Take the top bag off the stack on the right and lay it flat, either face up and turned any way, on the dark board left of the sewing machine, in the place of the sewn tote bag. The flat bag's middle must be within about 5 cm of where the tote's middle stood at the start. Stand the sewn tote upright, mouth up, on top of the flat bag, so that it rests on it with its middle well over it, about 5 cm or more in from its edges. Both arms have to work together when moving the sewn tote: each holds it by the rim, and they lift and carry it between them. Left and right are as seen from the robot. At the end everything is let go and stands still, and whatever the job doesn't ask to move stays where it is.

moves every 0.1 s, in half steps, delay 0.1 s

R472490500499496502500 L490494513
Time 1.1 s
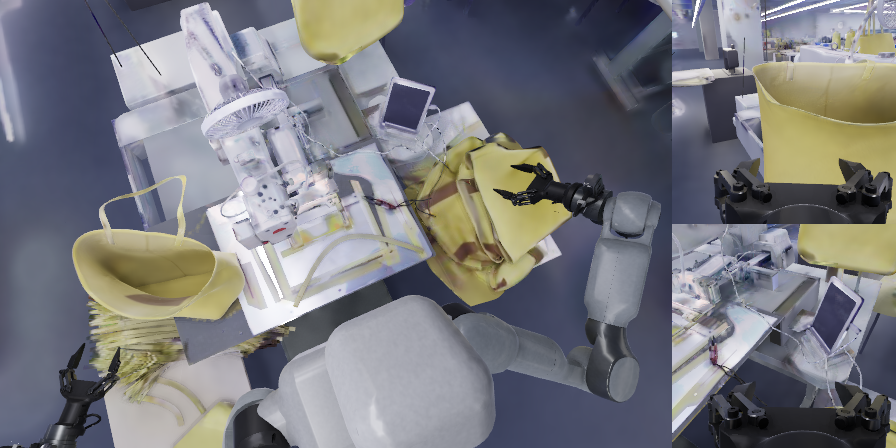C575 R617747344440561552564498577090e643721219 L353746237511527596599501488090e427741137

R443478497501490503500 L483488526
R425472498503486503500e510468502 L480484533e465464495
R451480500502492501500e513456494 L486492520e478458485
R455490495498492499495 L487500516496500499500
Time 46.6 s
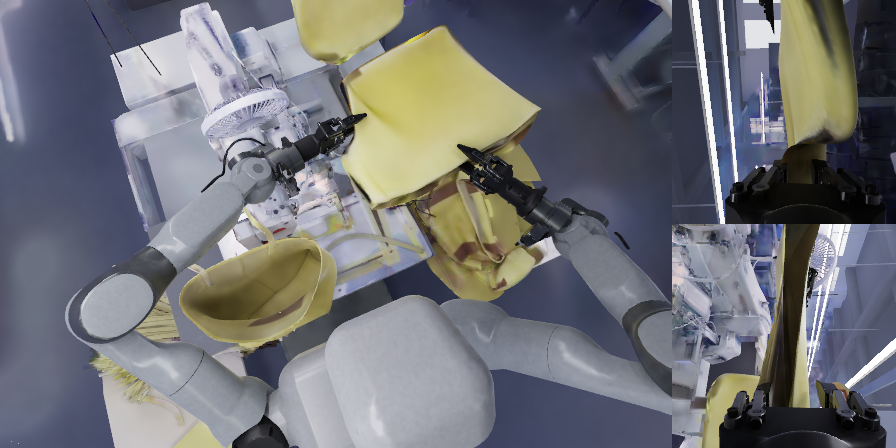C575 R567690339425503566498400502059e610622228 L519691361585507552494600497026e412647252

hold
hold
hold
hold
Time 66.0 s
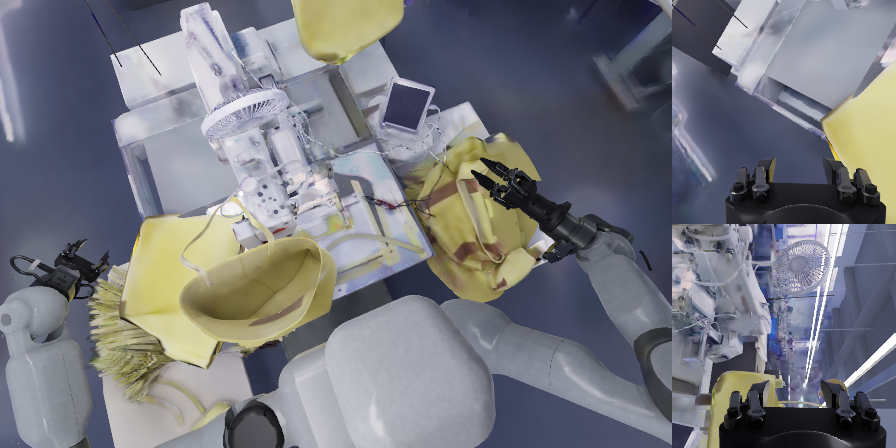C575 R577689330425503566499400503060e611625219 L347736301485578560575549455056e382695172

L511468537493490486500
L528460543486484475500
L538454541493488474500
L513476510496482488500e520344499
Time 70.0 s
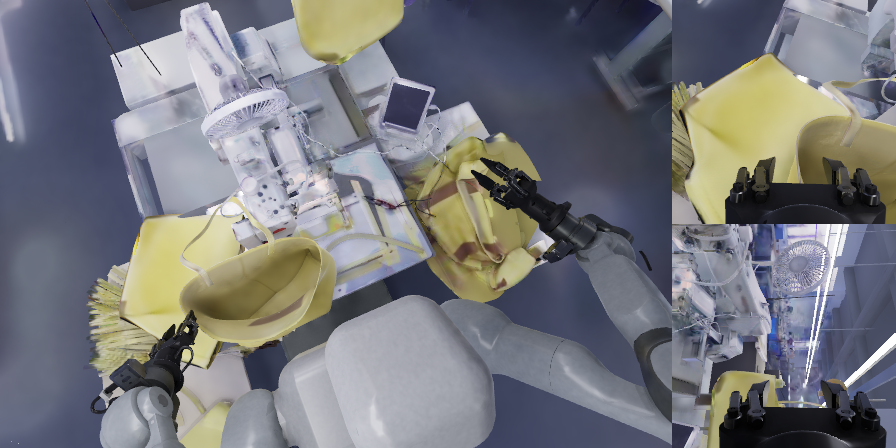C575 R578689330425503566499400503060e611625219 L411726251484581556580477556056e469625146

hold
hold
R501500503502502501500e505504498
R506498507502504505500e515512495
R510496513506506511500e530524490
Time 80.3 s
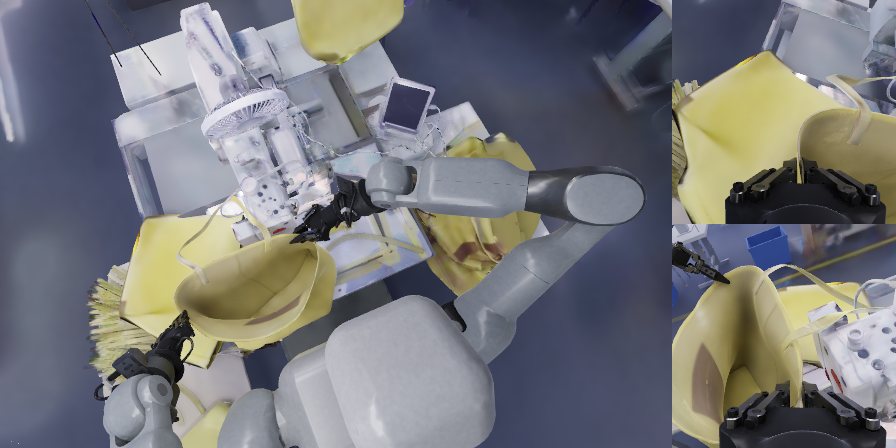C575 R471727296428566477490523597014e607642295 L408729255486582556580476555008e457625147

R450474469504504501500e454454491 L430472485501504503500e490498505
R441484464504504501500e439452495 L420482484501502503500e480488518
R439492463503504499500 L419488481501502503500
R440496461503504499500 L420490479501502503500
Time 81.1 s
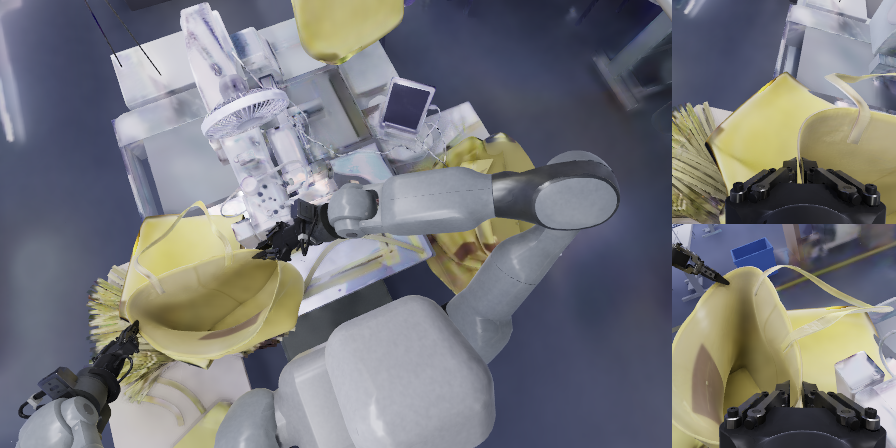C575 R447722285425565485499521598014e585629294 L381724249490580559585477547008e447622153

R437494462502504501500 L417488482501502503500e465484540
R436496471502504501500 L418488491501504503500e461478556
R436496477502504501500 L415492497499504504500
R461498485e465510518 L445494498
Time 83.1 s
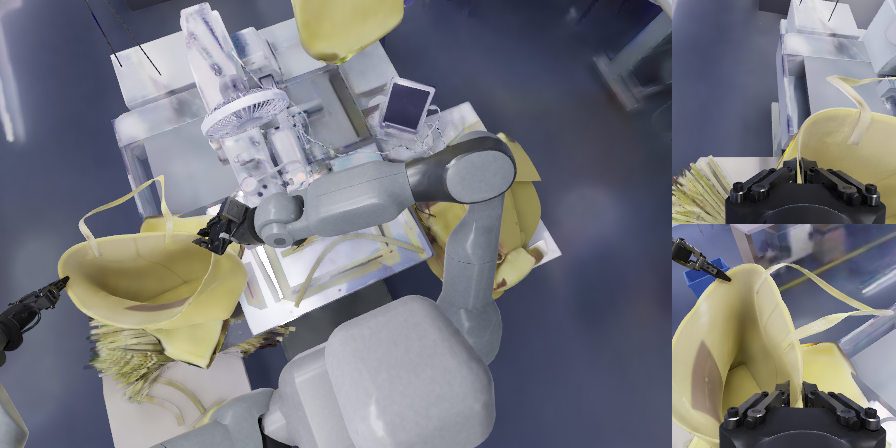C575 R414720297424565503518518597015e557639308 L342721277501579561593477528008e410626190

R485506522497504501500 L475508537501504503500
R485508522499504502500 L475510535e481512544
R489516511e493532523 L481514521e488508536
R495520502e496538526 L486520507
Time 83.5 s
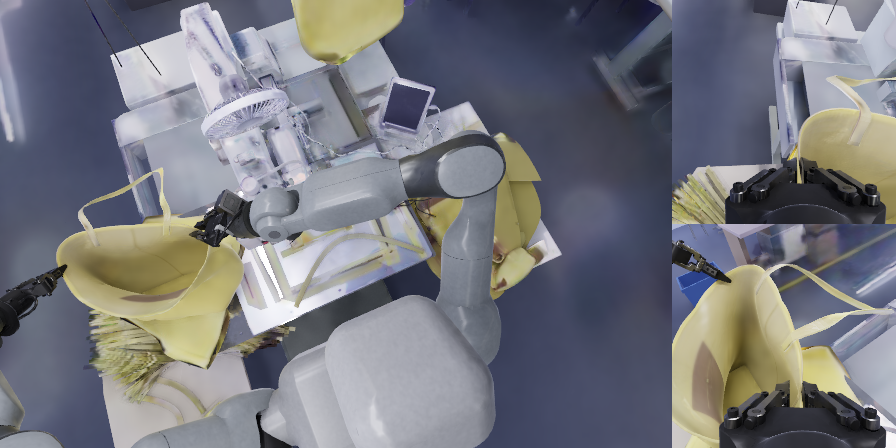C575 R412723301423564505521518596015e556643311 L339723283502578562594477526008e407628196

R498522499 L490522503
R500516500496500499500 L492518503
R500512500 L493516502497500501500
R499508497e502520512 L491510501e500500517
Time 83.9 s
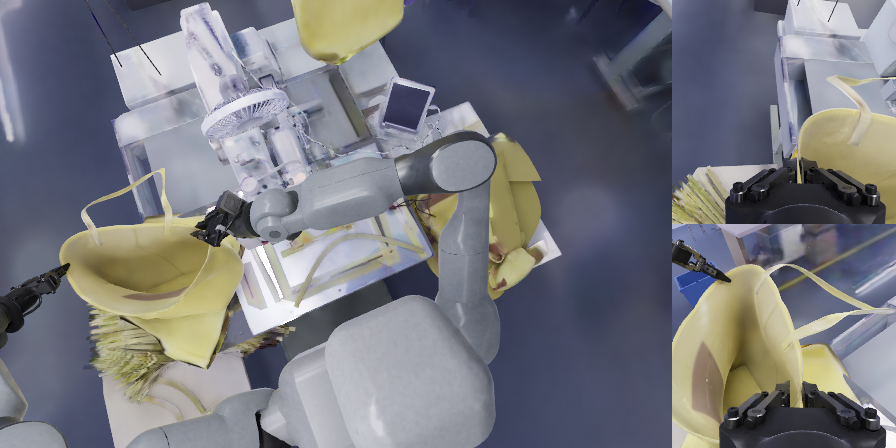C575 R412726302424565504522519596015e555648314 L338727284502579561594477526008e406629198

R499508497e503522514 L492508499
R499506497 L492508499
R501508496 L494510498
R501510498 L494512498
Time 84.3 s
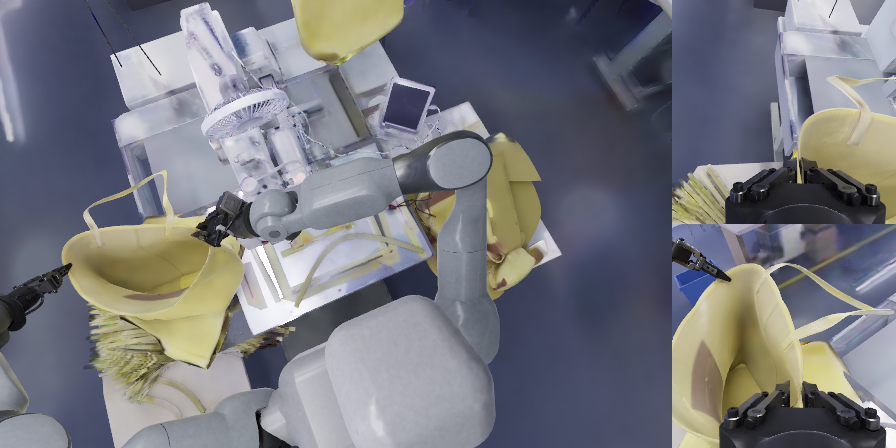C575 R411728302424565504521519596014e555650316 L338729284502579561594478525008e405629200

R501508496 L494508498
R501504496 L494506498
R501502496e503512508 L494504498
R501502496e503512508 L494504498
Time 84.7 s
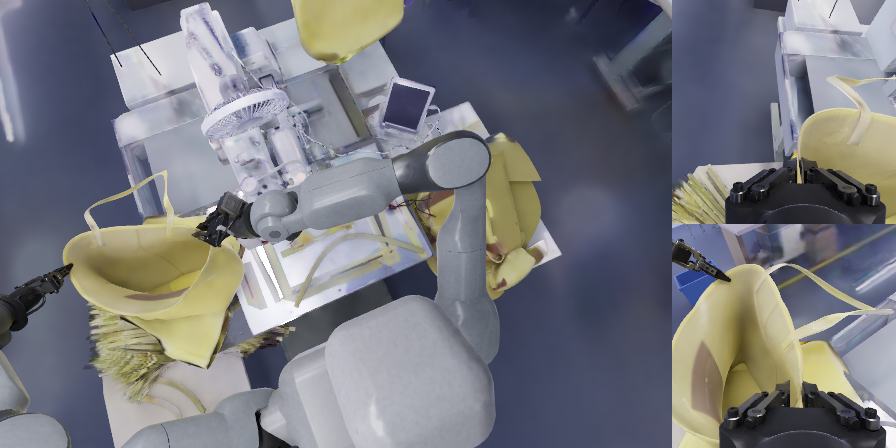C575 R411729302424565504522519596014e555651316 L338730284502579561594478525008e405630200

R501502496 L494504498
R501502496 L494504498
R501500496 L494504498
L494502498
L494502498
L494504498
L494504498
L494502498
L494502498
L494504498
R501500496500500500533 L494504498500498500539
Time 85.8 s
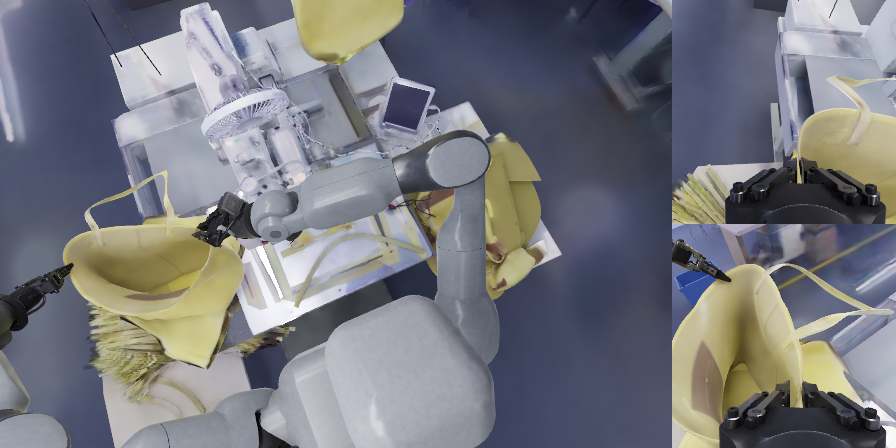C575 R411729302424565504522519596014e555652317 L338730284502579561594478525008e405630200

R501500496500500500533 L494504498500498500539
R499502502500500500524 L501500498500500500530
R498500506500500500506 L502498501500500500512
R499498504
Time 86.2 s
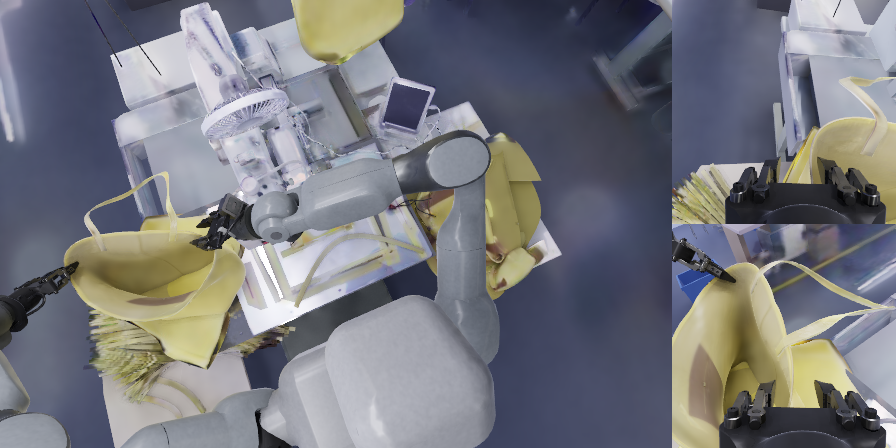C575 R412729301424565503521520596046e555652317 L337730283501579561594479526045e405630200

R499498504
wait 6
R511472500 L501472486
R522442498 L501444470
R537424489 L491430458
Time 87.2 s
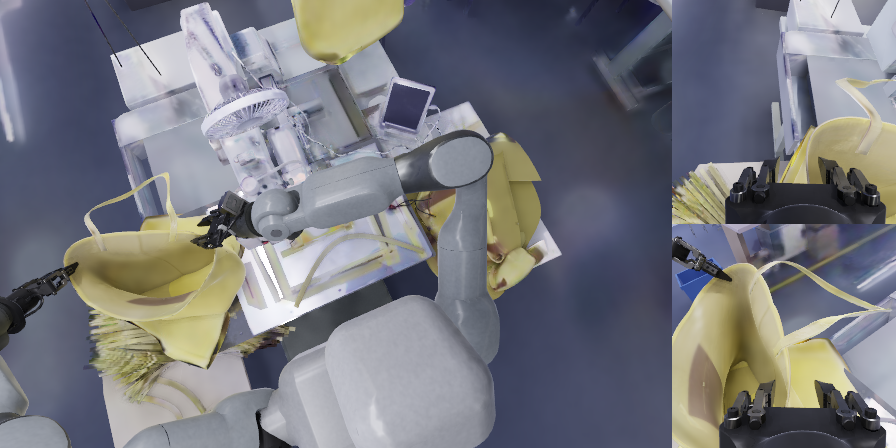C575 R414725301424565503521520596046e558651316 L338725281502579561594478526046e407628198

R551428479 L486432449
R551452475 L485450455
R540470479 L486470469
R533486483 L491484475
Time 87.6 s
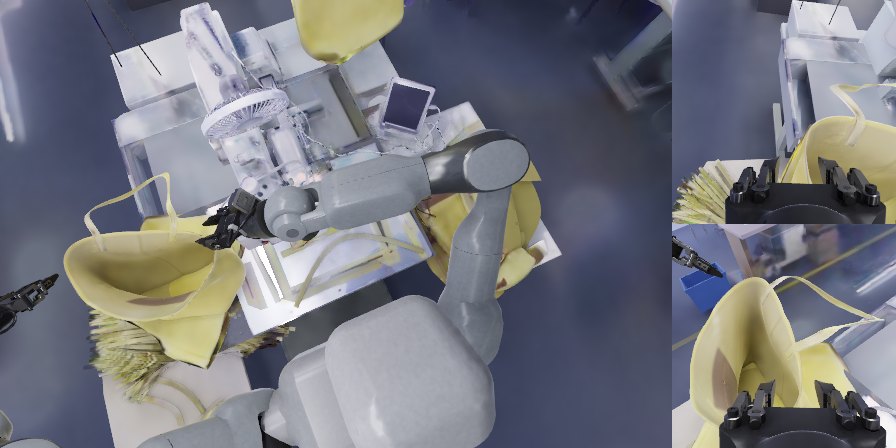C575 R422715298424565504521520596046e567646313 L336715273502579561594478526046e411625194

R526488484 L491486479
R520490487 L491486484e506494511
R518492488 L493488486e507492516
R514494491 L492494488
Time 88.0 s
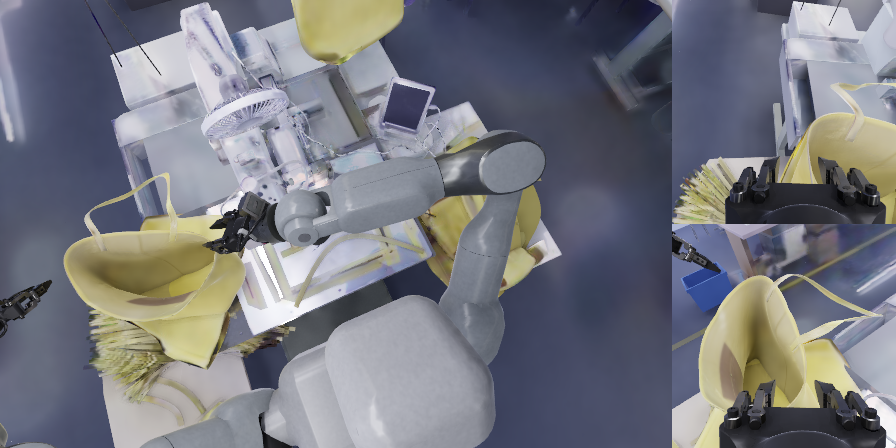C575 R426713295424564504521520596046e572645312 L335712270502579561594478526046e412624194

R512494492 L495496491
R512494492e512508503 L497494492
R512496492e511508504 L495492491
R511498489 L493492491
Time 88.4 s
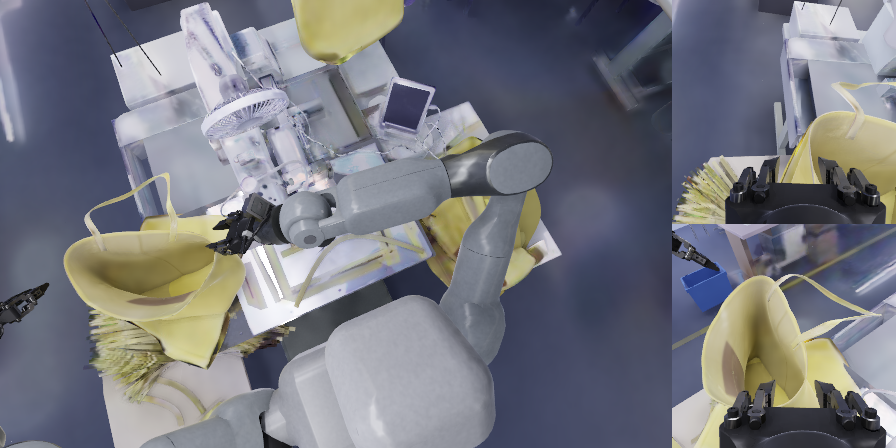C575 R428711295424564504521519596046e574645312 L335711268502579561594478526046e413623194

R509500493 L494494493e504496512
R505500493 L495498496e503496514
R501500496 L497502497
R501500496
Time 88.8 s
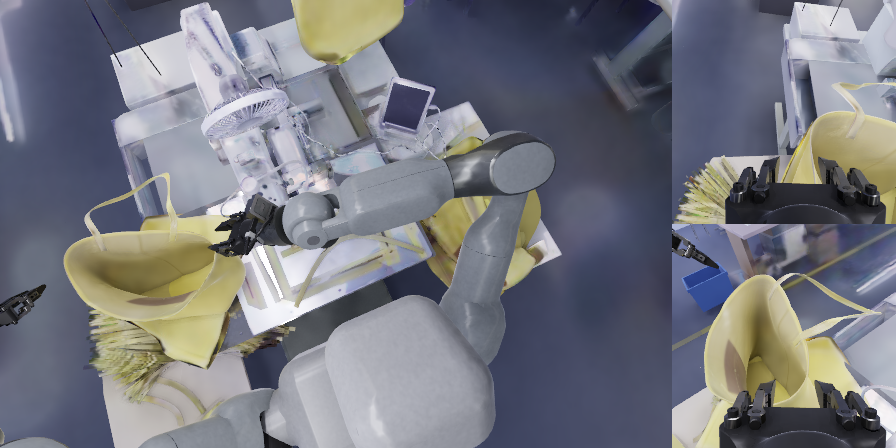C575 R429711294424564504521520596046e575646312 L335710267501579561594478526046e413623195

R501500496
R501500496
R501500496
hold
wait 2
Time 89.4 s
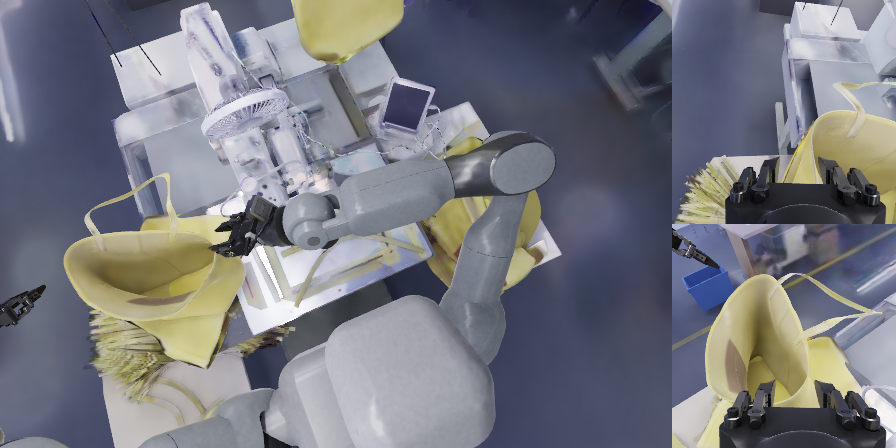C575 R430711294424565504521520596046e575646312 L334710267501579561594478526046e413623195

hold
hold
hold
hold
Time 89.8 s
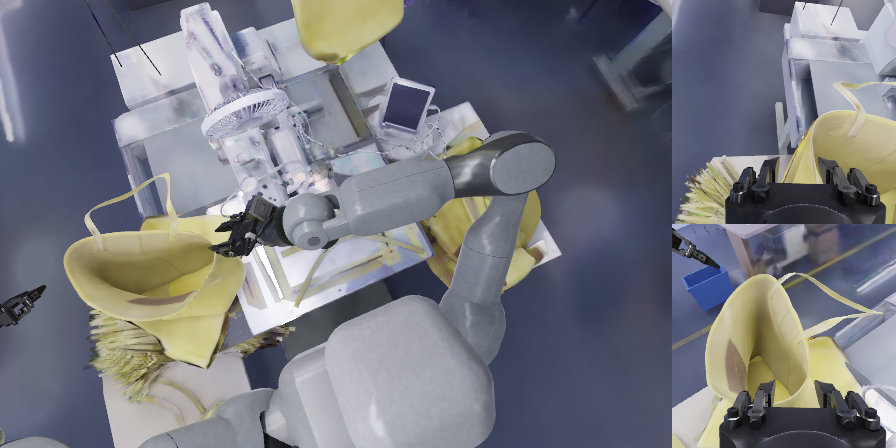C575 R430711294424565504521519596046e575646312 L334710267501579561594478526046e413623195

hold
hold
hold
hold
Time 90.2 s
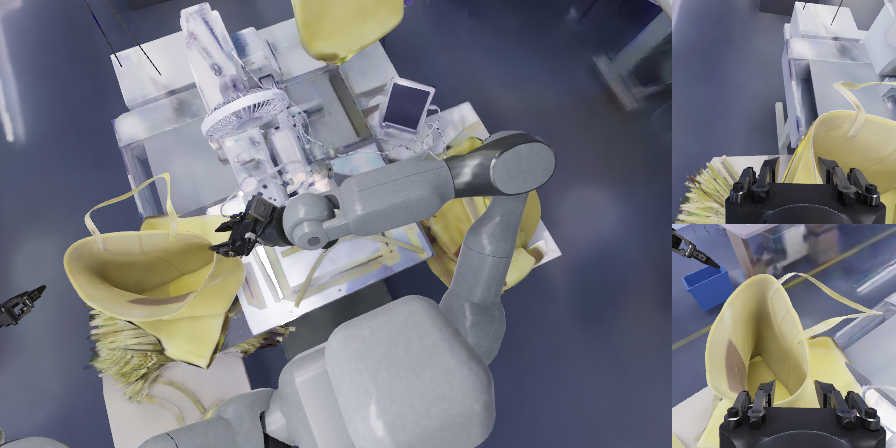C575 R430711294424565504521519596046e575646312 L334710267501579561594478526046e413623195

hold
hold
hold
hold
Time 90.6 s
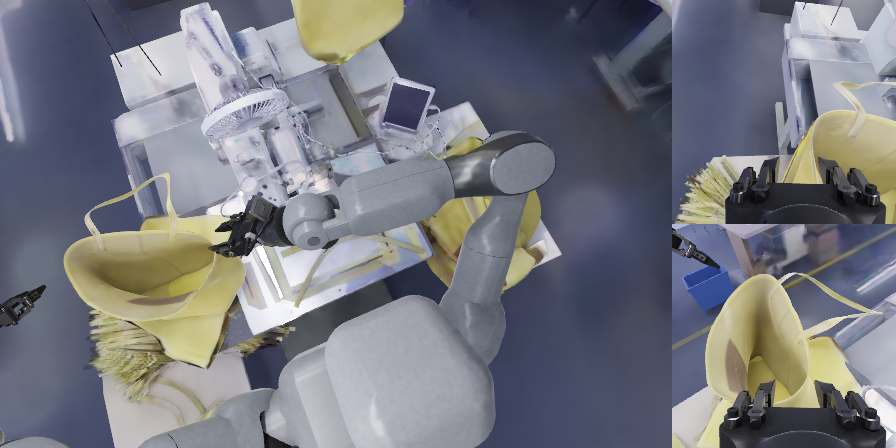C575 R430711294424565504521519596046e575646312 L334710267501579561594478526046e413623195

done
